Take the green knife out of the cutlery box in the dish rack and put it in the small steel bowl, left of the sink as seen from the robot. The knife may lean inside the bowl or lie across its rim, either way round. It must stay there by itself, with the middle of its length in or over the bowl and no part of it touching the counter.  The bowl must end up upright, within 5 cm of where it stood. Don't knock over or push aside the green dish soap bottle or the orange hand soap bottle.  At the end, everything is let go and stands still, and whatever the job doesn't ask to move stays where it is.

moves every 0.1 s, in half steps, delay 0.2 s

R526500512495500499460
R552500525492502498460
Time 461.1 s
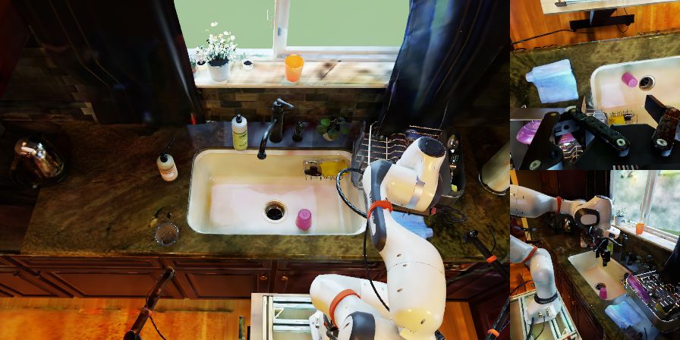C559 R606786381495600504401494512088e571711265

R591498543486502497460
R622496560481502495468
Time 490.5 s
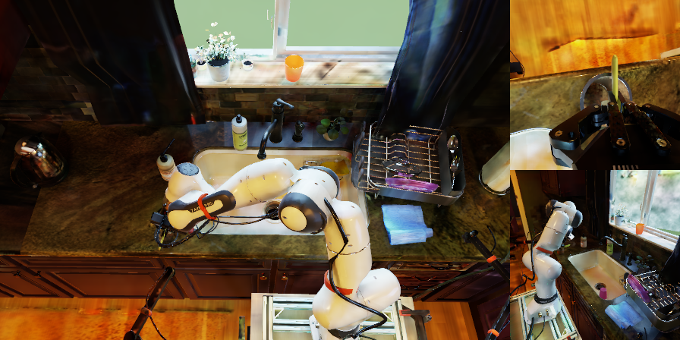C559 R418841377463589474407467517006e539727357

R497506499
hold
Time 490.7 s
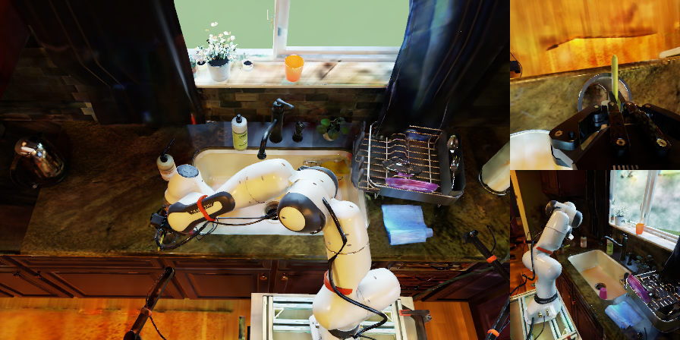C559 R417842376462589475408466517006e539728358

R504502502
R503502501
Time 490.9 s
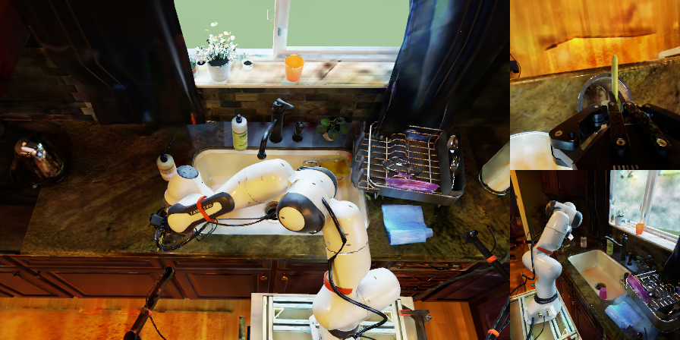C559 R417842376462589475408465517006e538728358

R503502501
R503502501
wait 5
R503502501499498498532
R503502501499498498532
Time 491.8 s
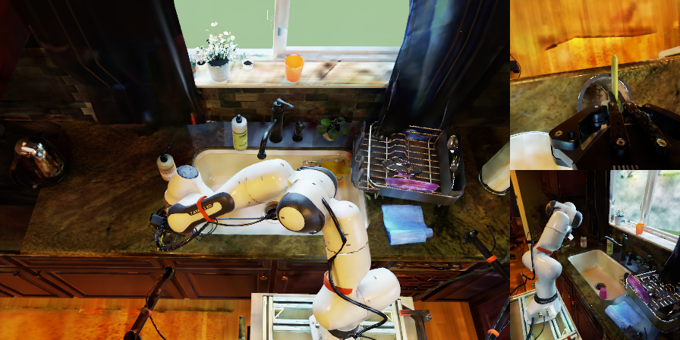C559 R417842377462589475408466517006e538728358

R503502501499500498530
R498496497498500501521
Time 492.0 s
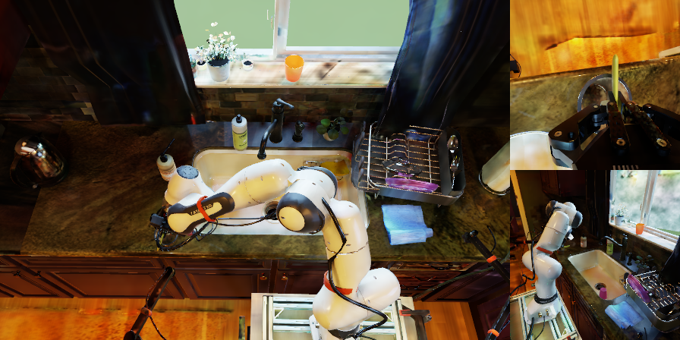C559 R418843377463589475407466517017e538728358

R495490496498498501512
R495488496
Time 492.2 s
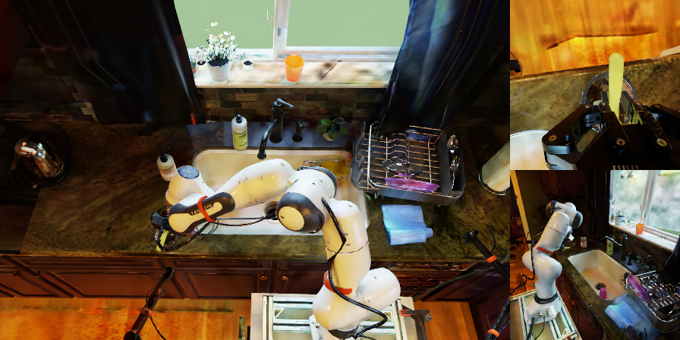C559 R418844377463589475407466517034e538728358

R495488496
R495490496
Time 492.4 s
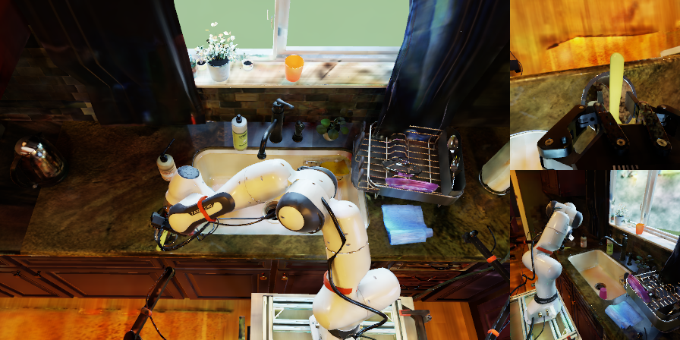C559 R418844377463589475407466517038e538728358

R496490498
R497492499
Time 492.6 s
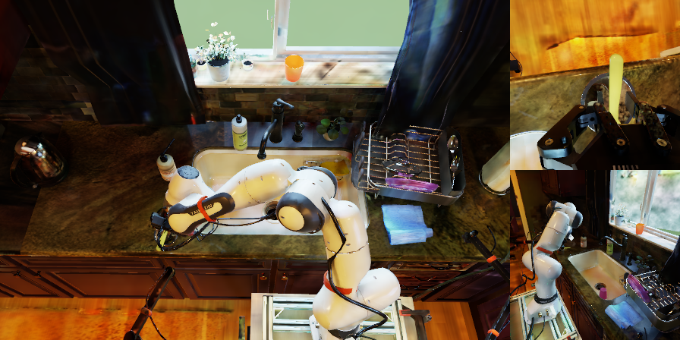C559 R417843377463589475407466517038e538728358

R500494500
hold
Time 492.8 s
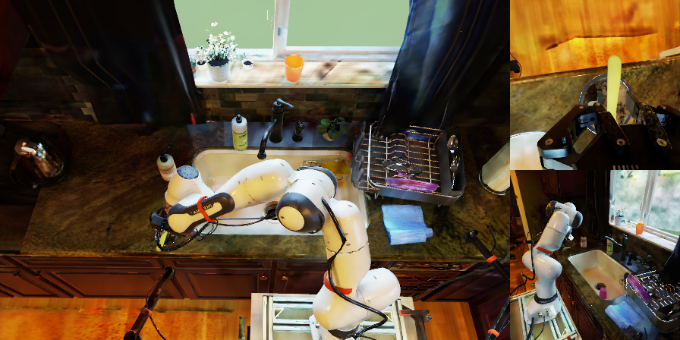C559 R417843377462589475408466517038e538728358

hold
R509484504
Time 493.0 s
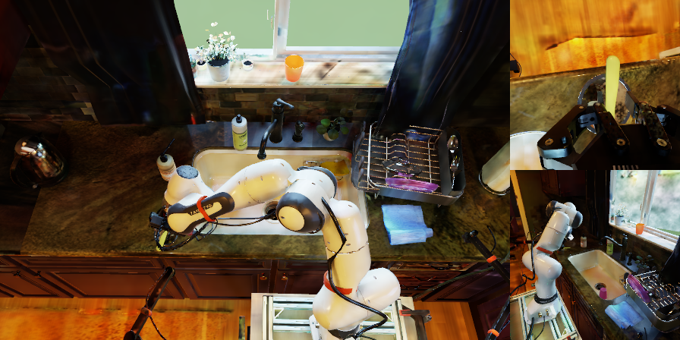C559 R417843377463589475407466517038e538728358

R517468509
R525444518
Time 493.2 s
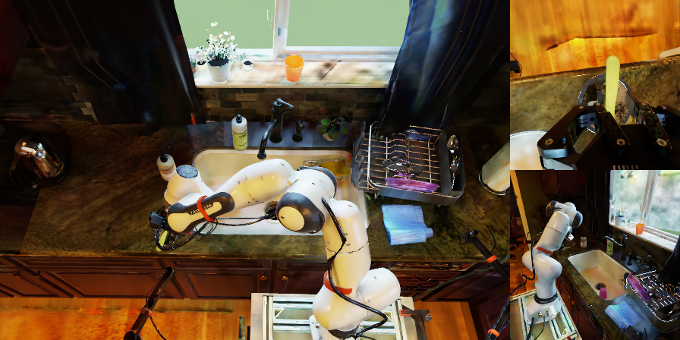C559 R417842377463589474407466516038e539728358

R533424524
R536406537
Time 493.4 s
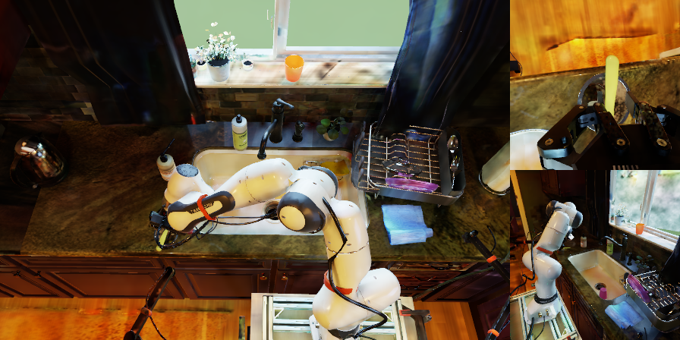C559 R418840378463589474407466516038e540727358

R536396548
R532394558
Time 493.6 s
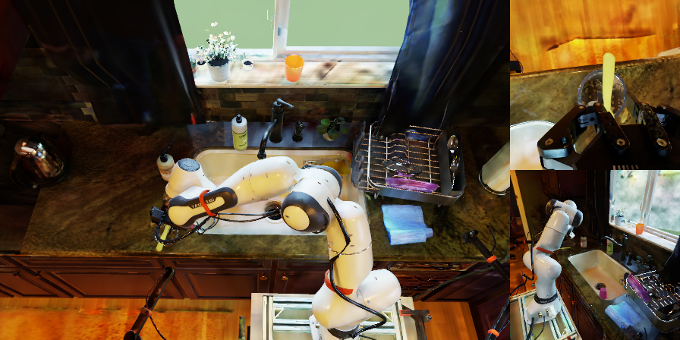C559 R420833380463589474407466517038e543724356

R528396562
R519430543
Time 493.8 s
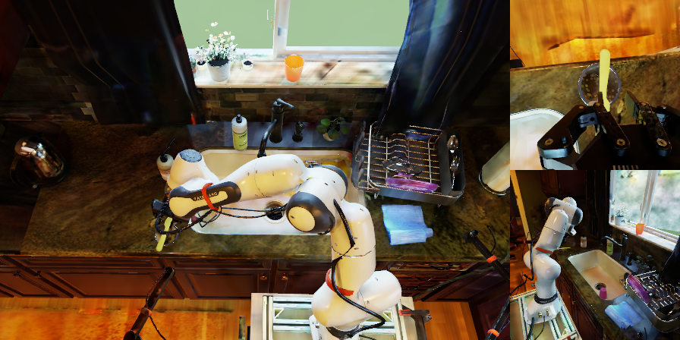C559 R422825385463589474407466516038e545721355

R510462520
R502490503
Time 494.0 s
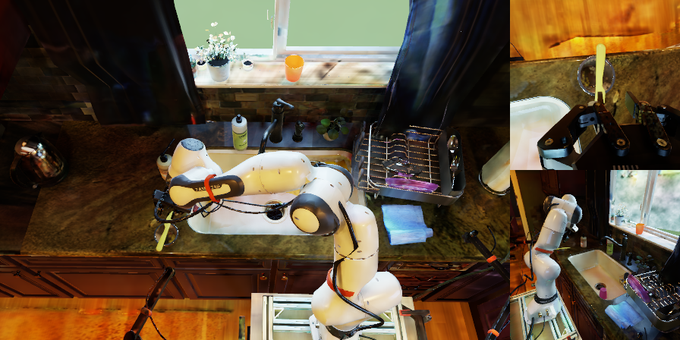C559 R424818390463589475407466516038e547719353

R500502496
R500504496
